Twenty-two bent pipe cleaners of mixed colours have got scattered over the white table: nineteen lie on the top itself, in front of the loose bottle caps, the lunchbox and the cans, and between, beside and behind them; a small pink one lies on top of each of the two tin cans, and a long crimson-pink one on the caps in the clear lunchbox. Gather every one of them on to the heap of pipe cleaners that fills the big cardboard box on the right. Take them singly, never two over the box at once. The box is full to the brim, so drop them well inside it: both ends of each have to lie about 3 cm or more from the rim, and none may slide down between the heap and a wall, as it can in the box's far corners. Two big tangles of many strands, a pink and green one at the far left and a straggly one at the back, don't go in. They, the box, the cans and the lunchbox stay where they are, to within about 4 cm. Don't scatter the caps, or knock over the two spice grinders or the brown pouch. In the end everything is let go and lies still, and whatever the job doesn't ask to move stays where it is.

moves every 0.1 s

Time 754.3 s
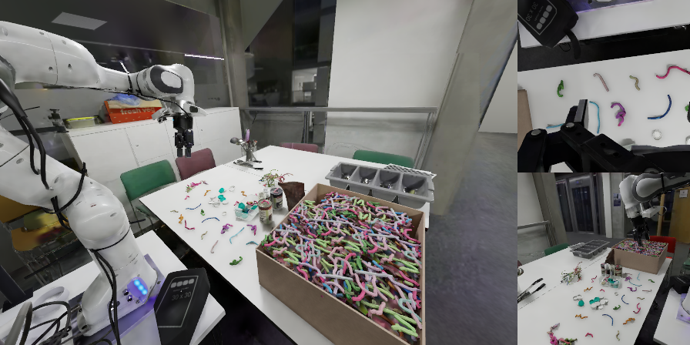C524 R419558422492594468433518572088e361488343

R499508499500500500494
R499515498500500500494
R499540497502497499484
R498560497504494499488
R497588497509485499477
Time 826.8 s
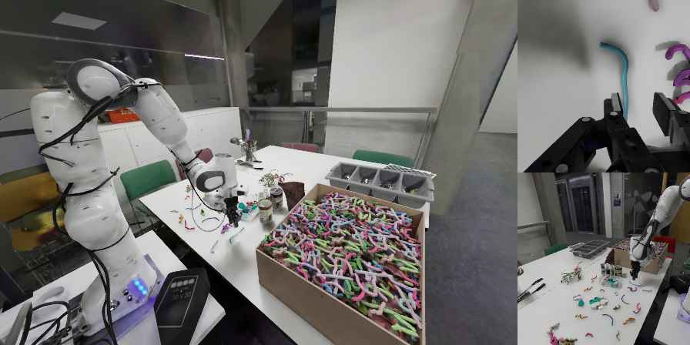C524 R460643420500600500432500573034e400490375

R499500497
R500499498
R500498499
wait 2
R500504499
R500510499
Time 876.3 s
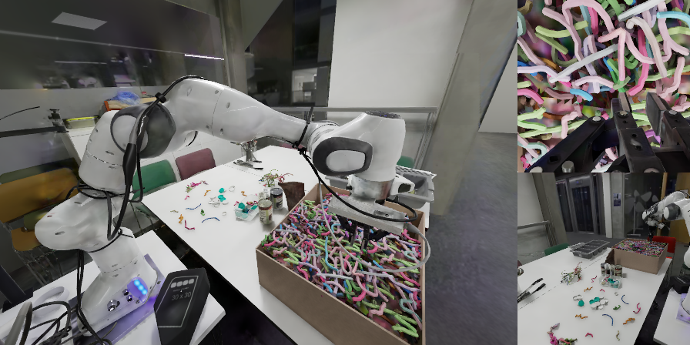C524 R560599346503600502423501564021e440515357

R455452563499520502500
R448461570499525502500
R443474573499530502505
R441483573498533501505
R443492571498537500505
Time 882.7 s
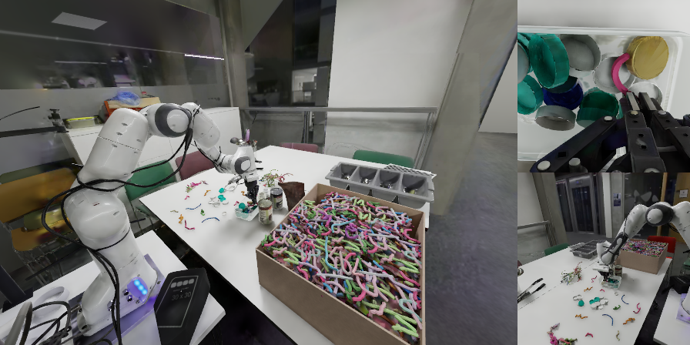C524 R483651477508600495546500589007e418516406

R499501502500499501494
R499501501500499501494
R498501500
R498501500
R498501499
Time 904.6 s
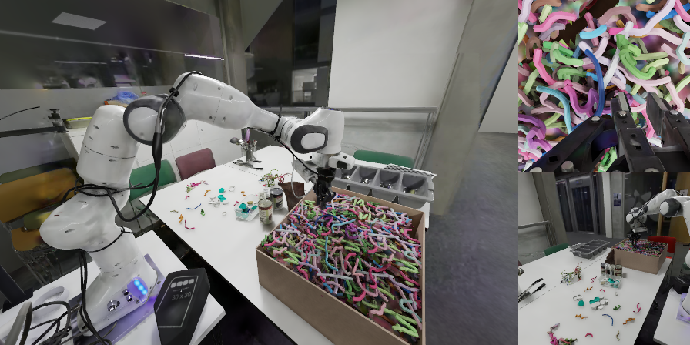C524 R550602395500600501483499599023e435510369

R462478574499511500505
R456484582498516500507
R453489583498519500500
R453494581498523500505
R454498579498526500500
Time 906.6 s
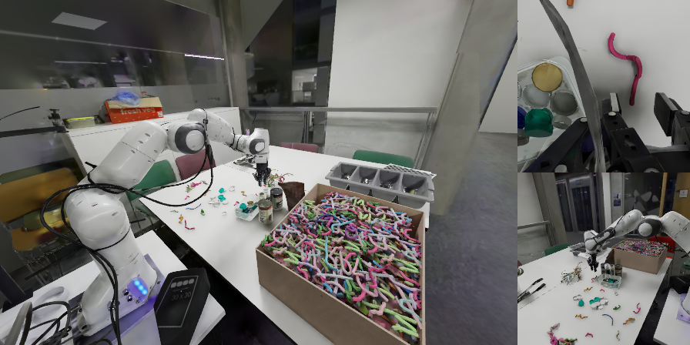C524 R496637501496600499577504564037e425534414

R510533513501504496500
R509518511501503496500
R507508510501502496500
R505503510501502496500
R504502509501502497500
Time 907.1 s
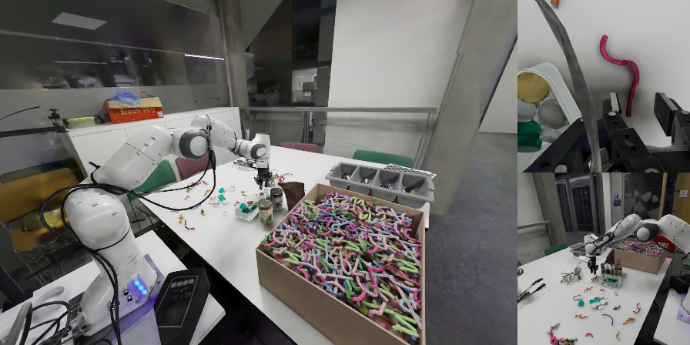C524 R498642502497600499578503563037e426539415

R503503508501502497500
R503504507501502497500
R503504506500502497500
R502504504
R501502503
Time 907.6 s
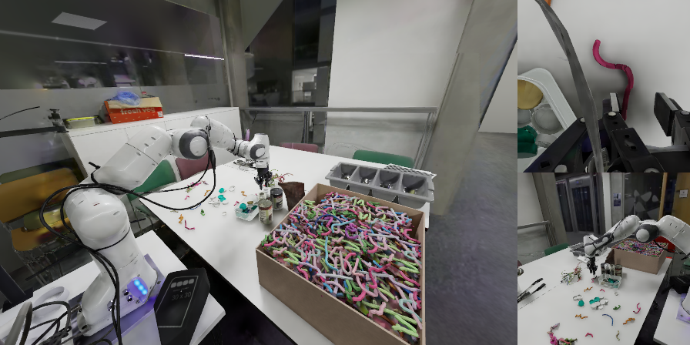C524 R498643504499600499579501561037e425540417

hold
hold
R501499499
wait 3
R499506499
R499512499
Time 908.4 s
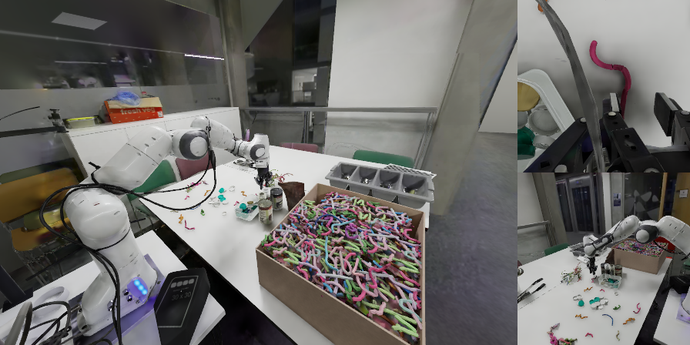C524 R499644504500600499579500561037e425541417

R499524499
R499534499501499500500
R500536500
R500533500
R500524501
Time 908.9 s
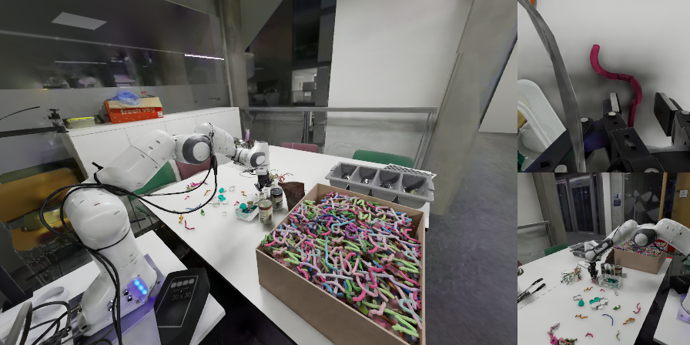C524 R498655503500600499579500561037e426546418

R500516502
R501509503
R501506503
R500503502
R500503502
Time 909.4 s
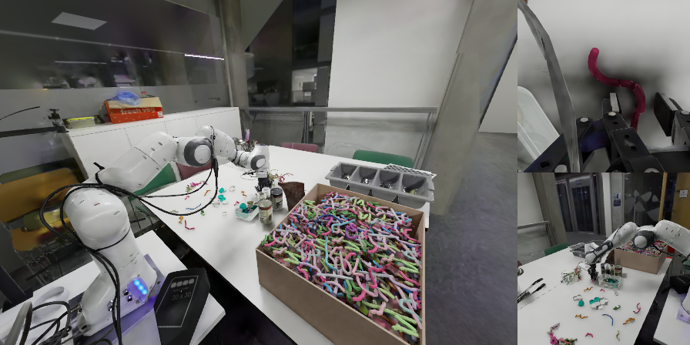C524 R498658504500600499579500561037e427548419

R500503501
R500503501
R500503501501498501464
R500503501501498501464
R500503501500498501468
R500504500500499501477
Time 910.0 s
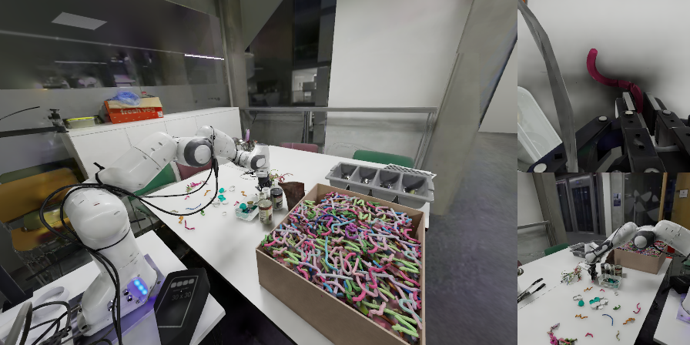C524 R499658504500600500579500561010e427548419

R499504500500499501487
R498501499500499501494
R498501499500499501494
R498501498500500501495
R498501498
R498501498
R498501498
R498501498
R498501498
R498501498
R498501498
R498501498
R498501498
R498501498
R498501498
R498501498
R498501498
R498501498
R498501498
R498501498
R498501498
R498493498
R498486498
R499465498
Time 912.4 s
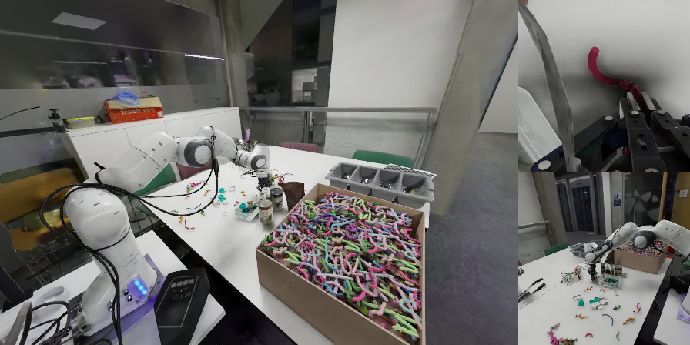C524 R499658504500600500579500562006e427547418

R499445497
R502419490499496501495
R502400481499494501495
R506394466498490501495
R508396452498488501495
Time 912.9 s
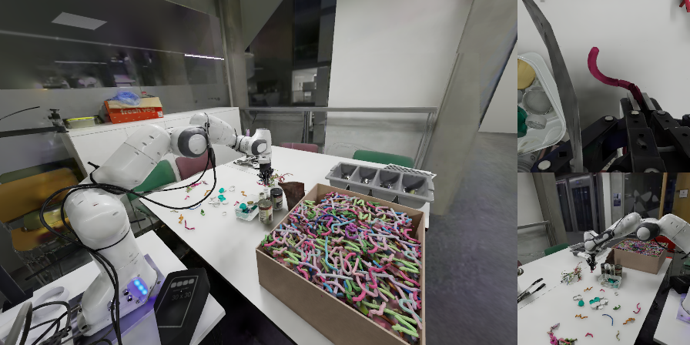C524 R503632503501600502574498567006e426536414

R512406437497484502495
R515416428497482501495
R518427419497479501495
R519436415497477501495
R520445410497475501495
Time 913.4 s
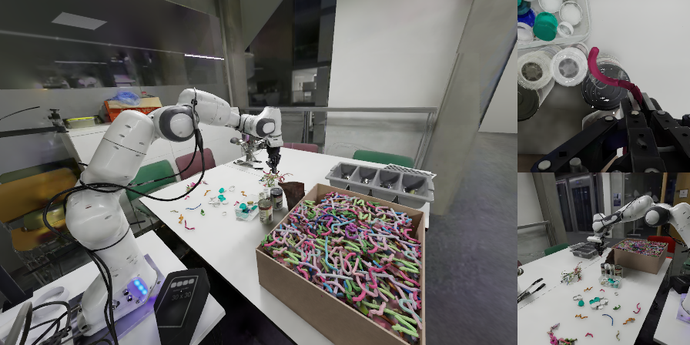C524 R516605480500600503556498583006e426518400

R521451408497474501495
R522459406497473500495
R523465406497473500495
R523472405497473500495
R524477405497474500495
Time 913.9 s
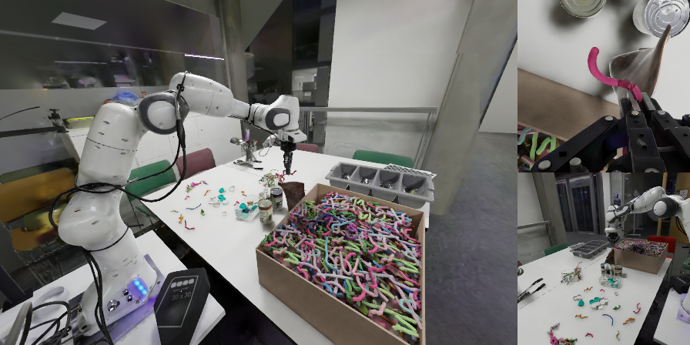C524 R531594447500600503525497597006e427509386

R525484405497475500495
R526489406497476500495
R527496407497479500495
R528502408497481500495
R527511415497485500495
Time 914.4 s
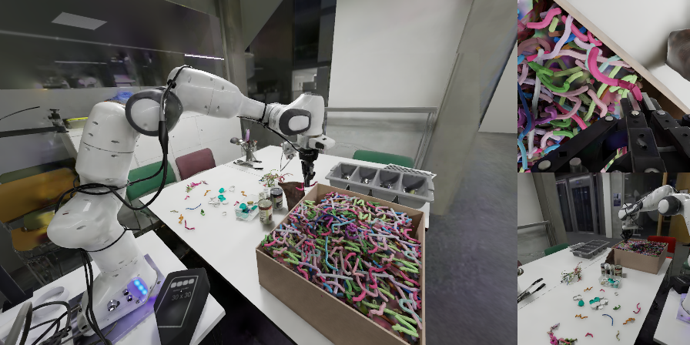C524 R544594412500600502497498600006e431508375

R527519422497487500495
R524527440498491500495
R522530455498494499495
R517525473499497499495
R513519486
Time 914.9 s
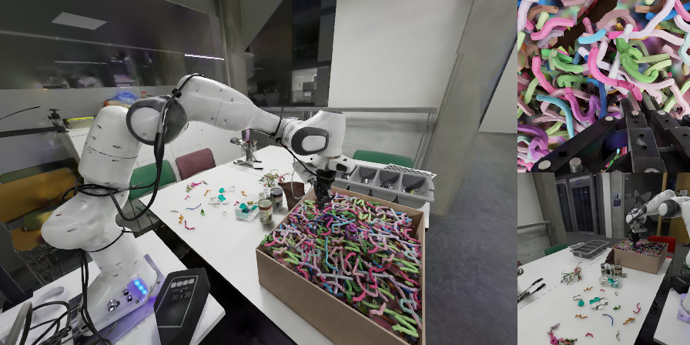C524 R551606391498600501487499599006e437512370

R509507494
R508497498
R507492498499500498518
R506491498499500498518
R506492498499500498517
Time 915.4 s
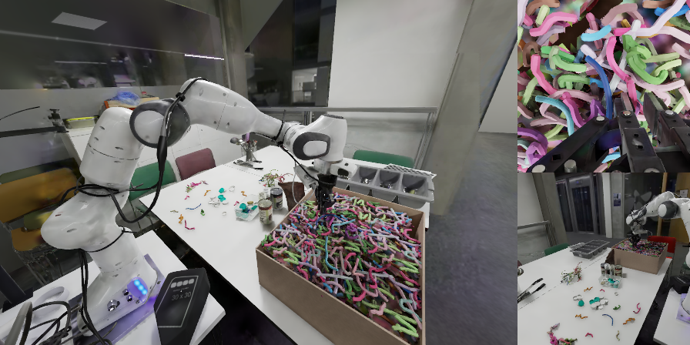C524 R552608391498600501486499599020e438513370

R505492498499500498507
R504493498
R503495498
R501497498
hold
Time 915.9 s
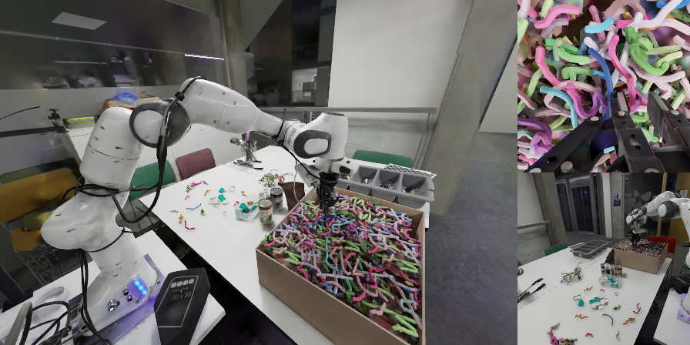C524 R553607390499600501486499599024e438513370

hold
hold
hold
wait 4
R496494502
R494487504
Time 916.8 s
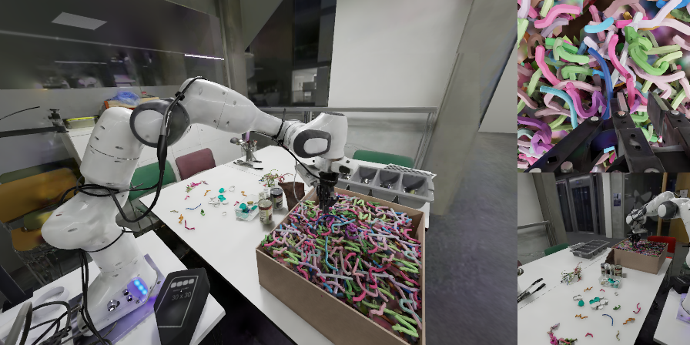C524 R554606391500600500486500599024e437513370

R480481517
R467476529499499500500
R446479546499496501500
R431484557499495501500
R421493562499492501500
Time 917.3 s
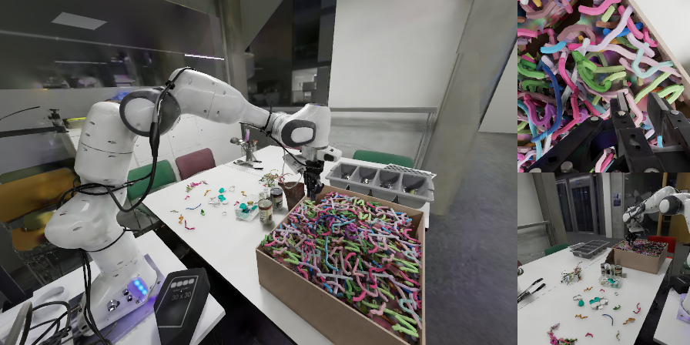C524 R542600406500600501480499598024e430506373

R418499562499490500500
R417506560499487500505
R418509557499486499505
R420513556499484499500
R422514555499483498500
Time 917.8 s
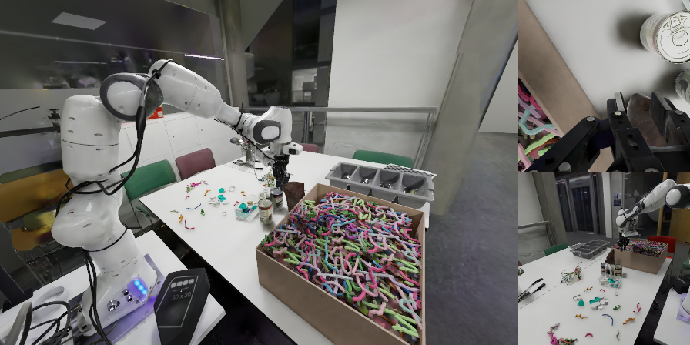C524 R514603432498600501461498592029e416498377

R424517555499482498500
R426518555499482498500
R427521555499482498500
R429523555499482498500
R432527555499483498500
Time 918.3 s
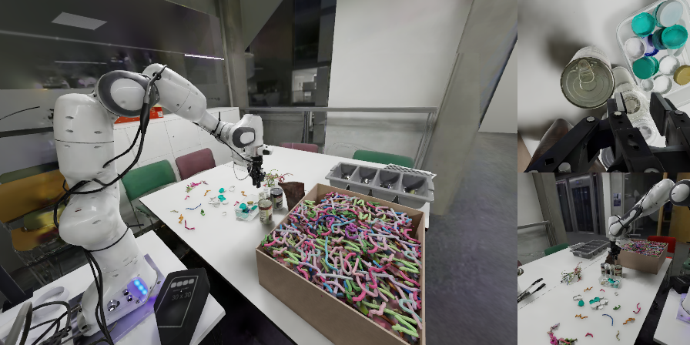C524 R486612456499600500439499579029e409496382

R434529555499484498500
R437535555499486499500
R440541556500487499500
R447549552500490499500
R452554548500492499500
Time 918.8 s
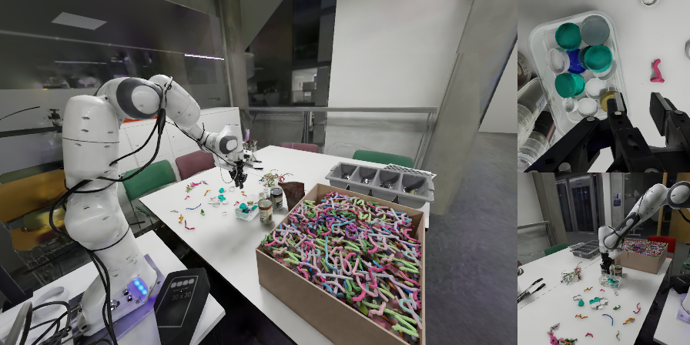C524 R461625477499600500424500565029e407499390

R465554537500496499500
R476552529500498500500
R489541520
R498531514
R503518510
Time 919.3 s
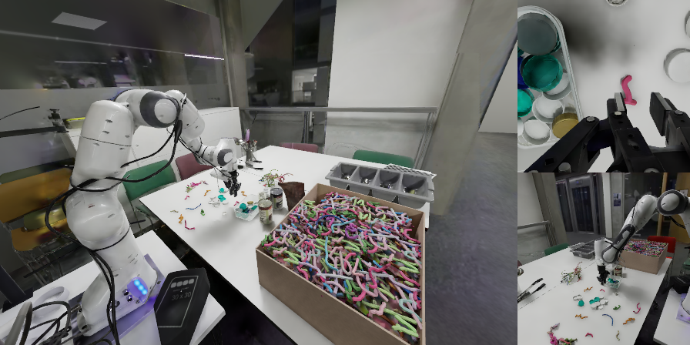C524 R452641484499600500421499561029e411506399

R504508507
R504502506
R504500506
R503500505
R502501504
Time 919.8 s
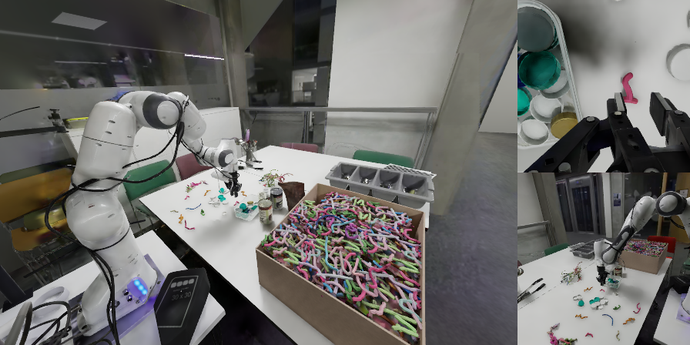C524 R452642485499600500421499562029e412507400

R501501504
R500502503
R500502502
hold
hold
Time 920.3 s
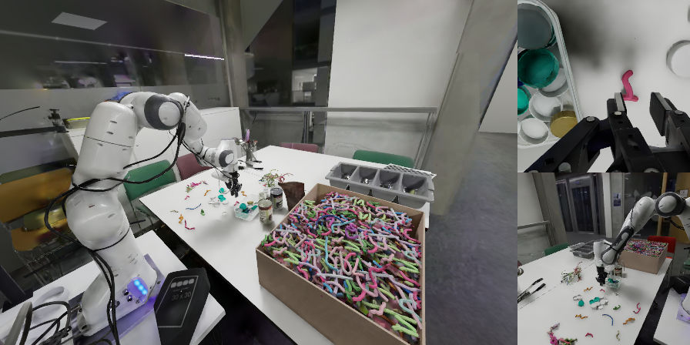C524 R453643486500600500422500563029e412508401

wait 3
R500505499
R500511499
R500524499500501500500
R501535500
R501537500
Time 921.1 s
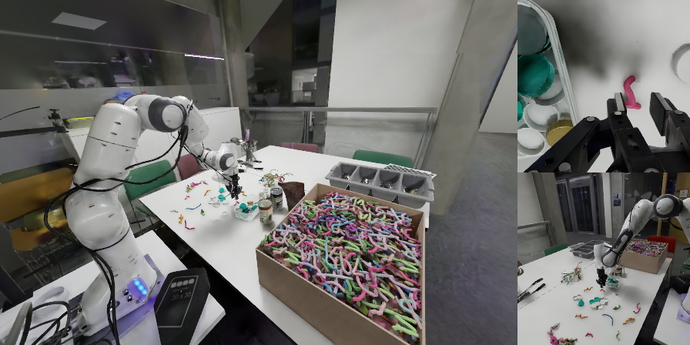C524 R452649486499600500422500563029e414510402

R502535501500501499500
R502526502
R503518503
R503511503
R503507502
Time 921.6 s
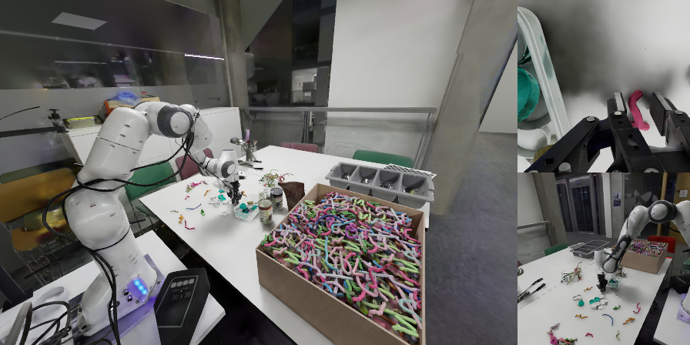C524 R452658486499600499423500564029e416515406

R503504501
R503502500
R503502500
R502502500
R501502500500501500472
R501501500500501500472
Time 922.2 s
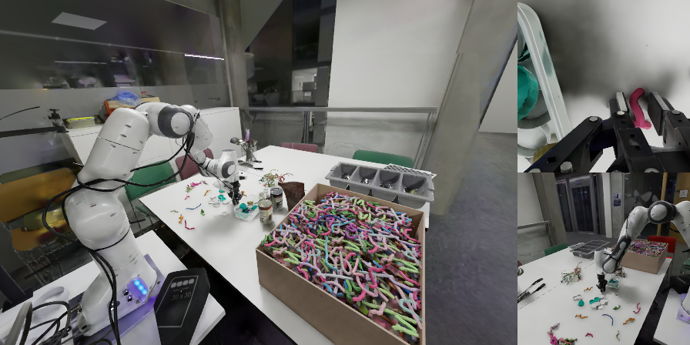C524 R453658486500600500423500564020e416516407

R501502499500500500476
R500499498500500500485
R499499499500500500495
R498499499500500501495
R498499499500500501495
R498499499
R498499499
R498499499
R498499499
R498499499
R498499499
R498499499
R498499499
R498499499
R499499499
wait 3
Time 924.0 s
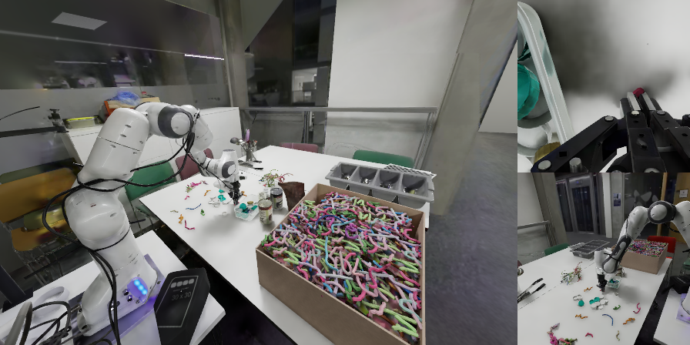C524 R453658486500600500423500564006e416516407

hold
hold
hold
hold
hold
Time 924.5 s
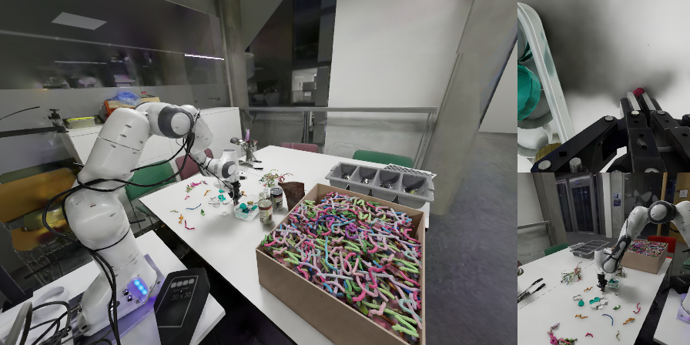C524 R453658486500600500423500564006e416515406

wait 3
R500491500
R500484500
R501465497
R503447494
R511431478500498499495
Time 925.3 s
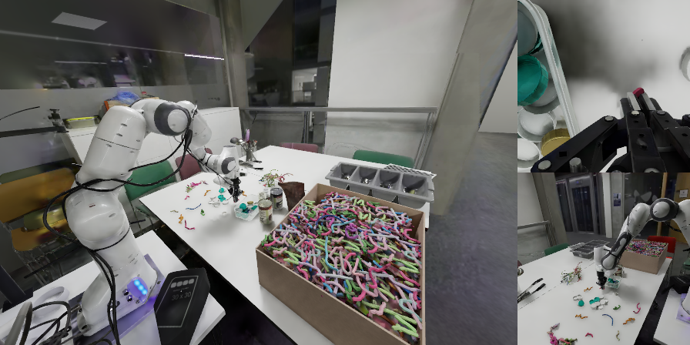C524 R454650486499600500423499564006e415511403

R518421462500496499495
R526422443500493499495
R530426431500491498495
R533434423500489498495
R532440420500487499495
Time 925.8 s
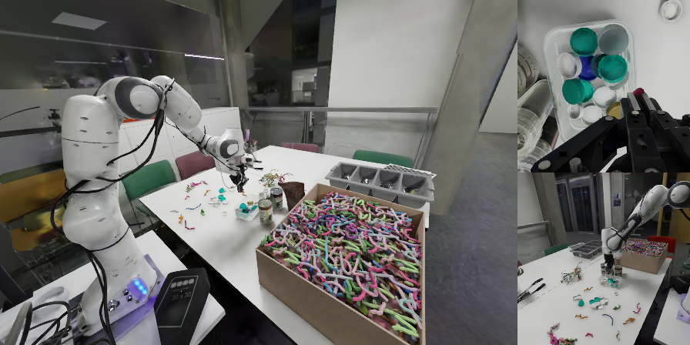C524 R466624467499600500417499555006e407497386

R532446420500484499495
R534449420500482499495
R536453419500481498495
R538455419501480498495
R539459419501479498495
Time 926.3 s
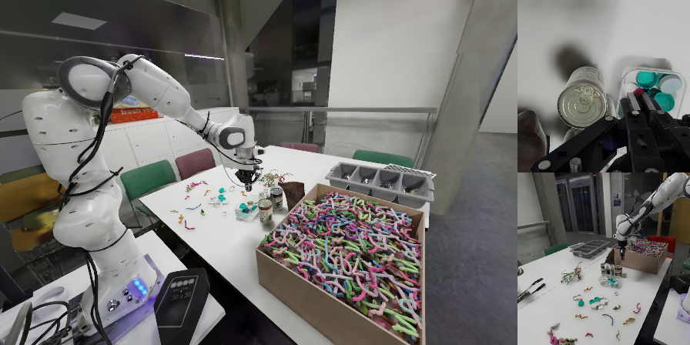C524 R481607437499600499406499534006e398489372

R539461419501478499495
R540464419501478499495
R542467420501478499495
R544470421501478499495
R547472421501478499495
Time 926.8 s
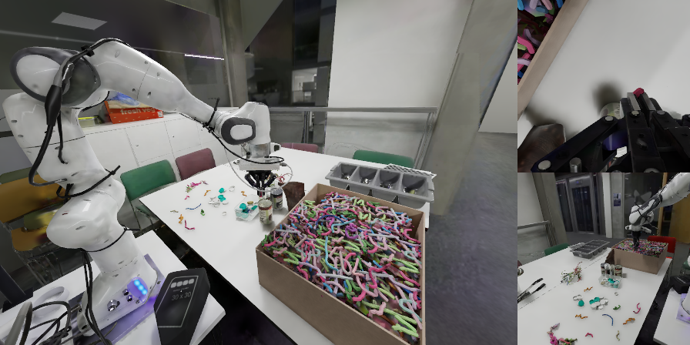C524 R497596405499600499400499506006e394487364

R549476421501479499495
R551479420501479498495
R554487420500481499495
R556494420500482499495
R558506420500484500495
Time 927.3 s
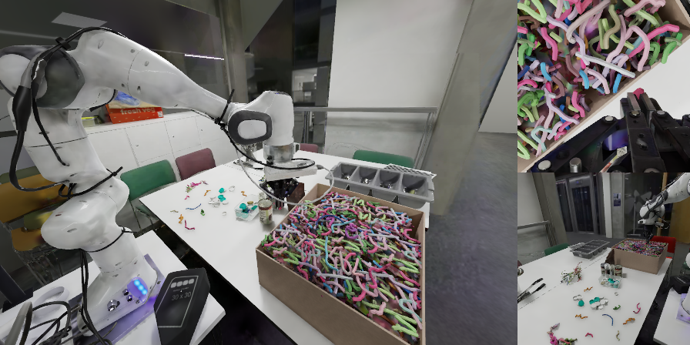C524 R512589373500600500402500480006e399488360

R560515421500486500495
R557529428499489500495
R553540435499491500495
R545547453499494499495
R540549466499496498495
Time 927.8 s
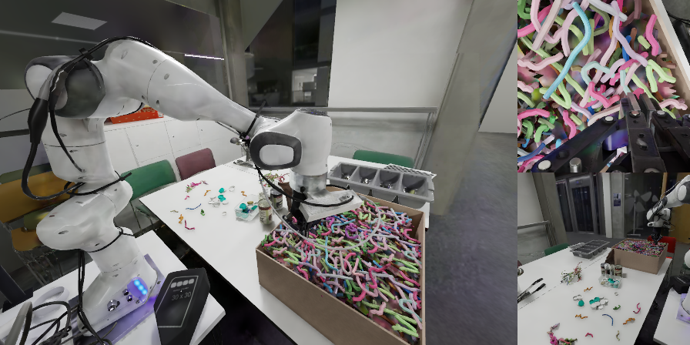C524 R525601348498600501405498467006e414493357

R532541480498498497495
R527530488498499497495
R522516493499500497495
R520505495499500496495
R518500495499500496518
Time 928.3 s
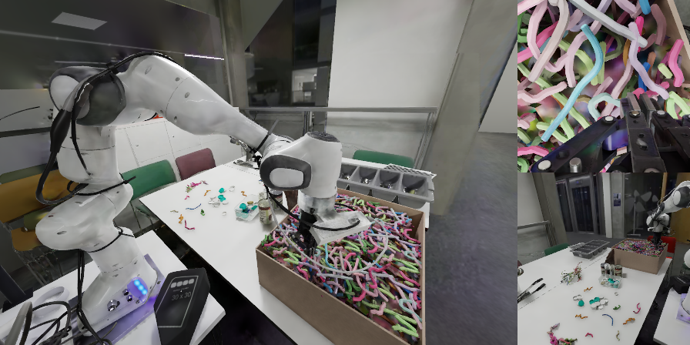C524 R528611345497600501406497466006e422498357

R517498495499501496518
R516499495499501496516
R515500495499501496507
R513501495499501497500
R509502496
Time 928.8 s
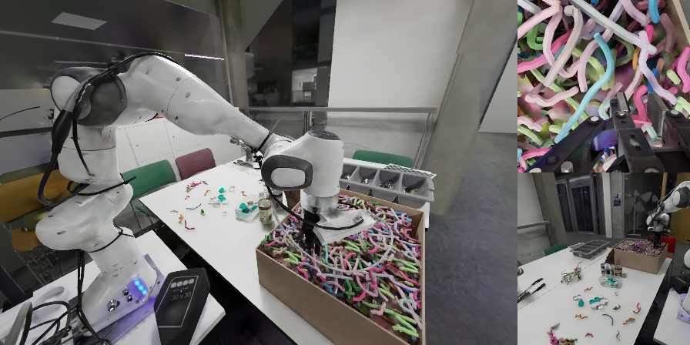C524 R532610344500600501406500466024e422498357

R505502498
R503501500
hold
hold
R499499501
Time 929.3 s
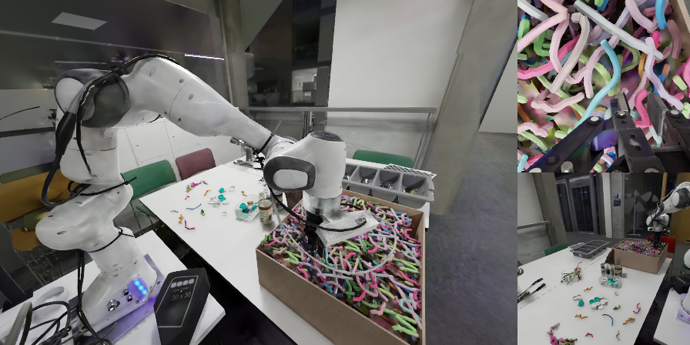C524 R533611344500600500406500466024e423499357

R498499501
R498499501
R498499501
R498499501
R498499501
R498499501
R498499501
R498499501
R498499501
R498499501
R498499500
R498499500
R498499500
R497493501
R496486502
R485473509
R474463515
R453460528499499501500
R435462537
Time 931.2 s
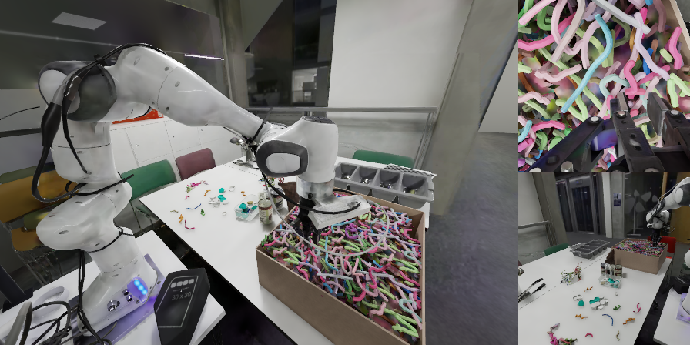C524 R528601349501600502406502467024e415494358

R420471544498498501505
R411479548498497501505
R407488548498497501506
R407493547497497500500
R409498546497496499500
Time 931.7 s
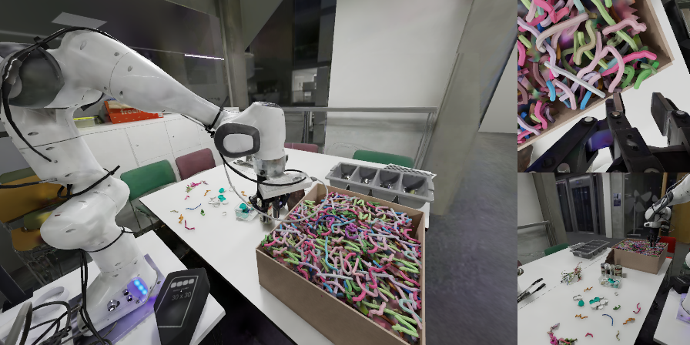C524 R499595369498600502407499464031e389486357

R412501545497496498500
R414505544497496497505
R417507543497496497505
R419510543498496496505
R422511543498497495500
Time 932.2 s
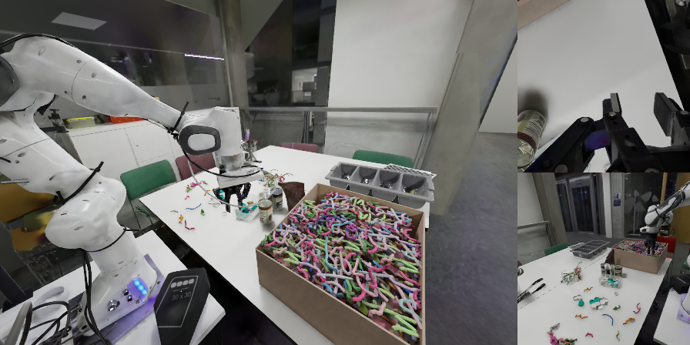C524 R467598388496600500409496459037e365486352

R423513545499497495500
R424515545500497495500
R426518545500497495500
R427520545500497495500
R429523545500497495500
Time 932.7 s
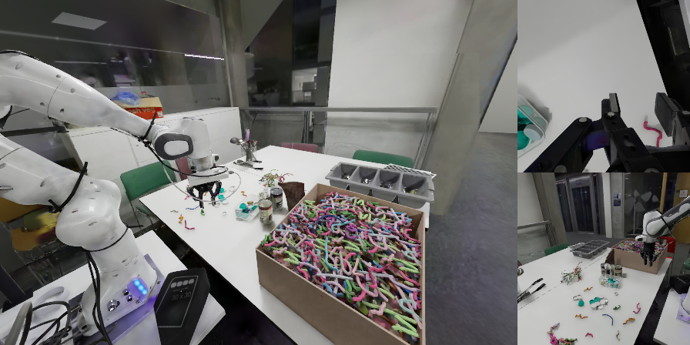C524 R436605407496600499411497455038e351490344

R431525545501497496500
R433529545501498496500
R435533545501498496500
R437539544500498496500
R438545545500498497500
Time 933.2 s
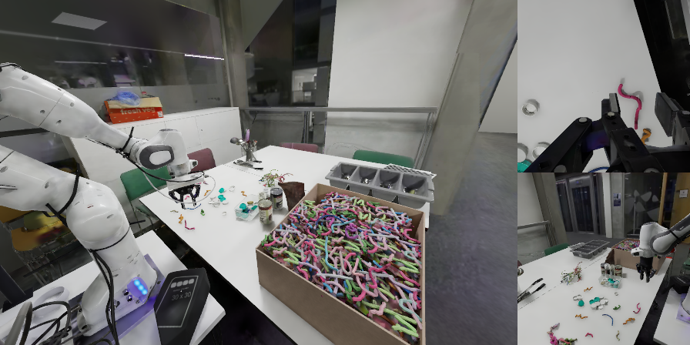C524 R409617424500600501412500452038e351491341

R444552542
R449557539
R461558531
R470556526499499503500
R480545521499499504500
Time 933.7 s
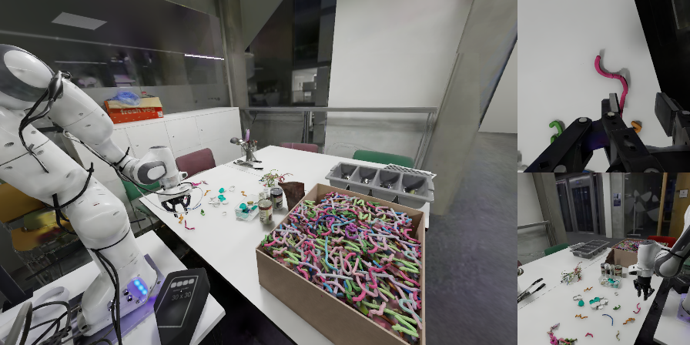C524 R393635432503600501413503451038e362487357

R489535518499499503500
R495522516
R498512514
R499505513
R500502512
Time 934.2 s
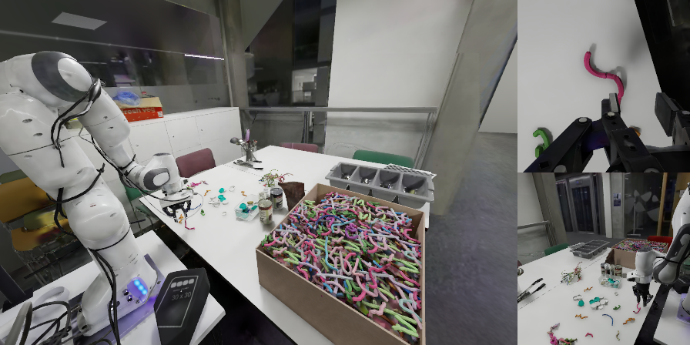C524 R391642434500600499412500452038e371486369

R501500511
R501500510
R500501509
R500501506
R500501503
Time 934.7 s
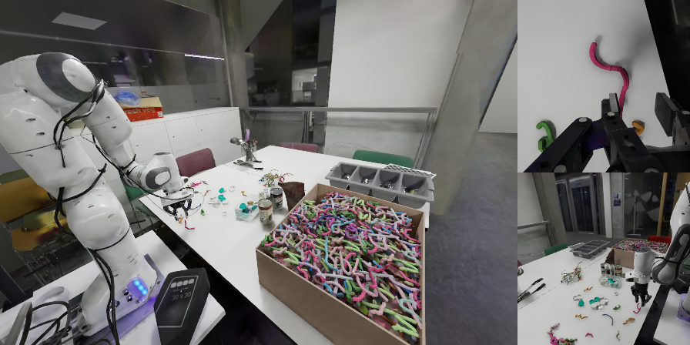C524 R391642436501600500413501451038e372486370

hold
hold
hold
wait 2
R500506499
R501512500
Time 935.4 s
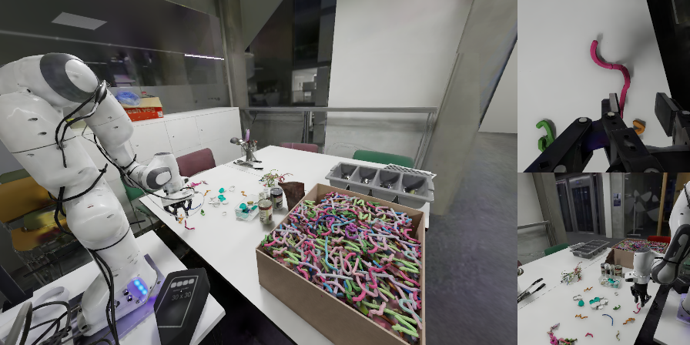C524 R391642437501600500413501450038e374487372

R501525500
R501537499
R498540498500502503500
R496540499500503505500e560521546
R495535500500503505500e546521541
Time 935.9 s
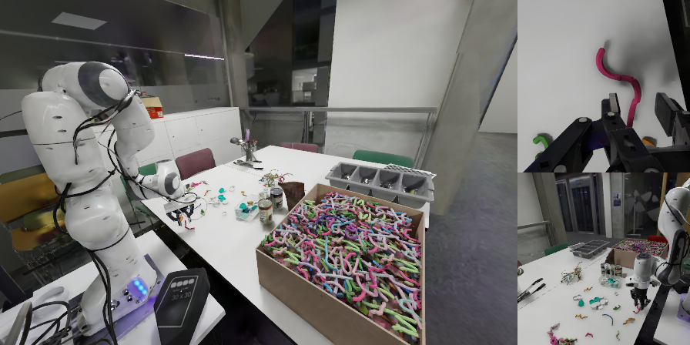C524 R393652436503600501414503450038e387490381

R494529501499503504500
R494521503498502502500
R495513504
R497507504
R498504502
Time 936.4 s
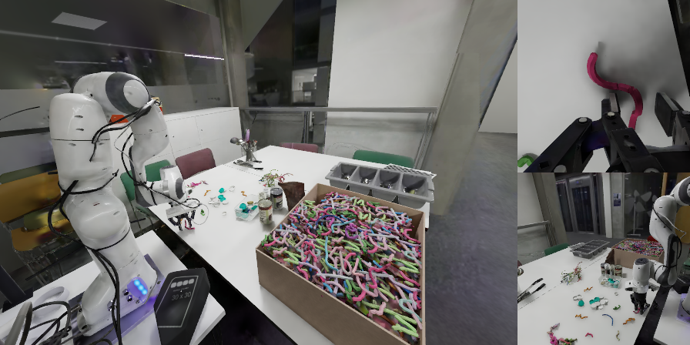C524 R392658437499600500413499451038e395494389

R499502501
hold
R499501500500500499463
R499501500500500499463
R499501500500500500466
